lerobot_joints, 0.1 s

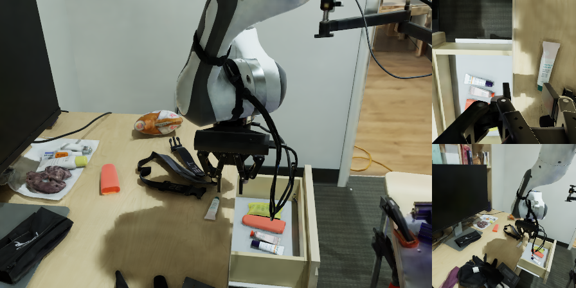R joints 12 35 -30 -131 47 157 28, 454 -210 56, 1 0 -100, 100 9 1, 41. Camera 315 563 631, 18 -84 -51, -98 -21 0
{"j1.pos": 11.5, "j2.pos": 34.9, "j3.pos": -30.1, "j4.pos": -131.4, "j5.pos": 46.6, "j6.pos": 157.0, "j7.pos": 27.8, "grip.pos": 46}

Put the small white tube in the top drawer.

{"j1.pos": 13.7, "j2.pos": 37.4, "j3.pos": -31.2, "j4.pos": -127.7, "j5.pos": 45.9, "j6.pos": 154.6, "j7.pos": 34.8, "grip.pos": 46}
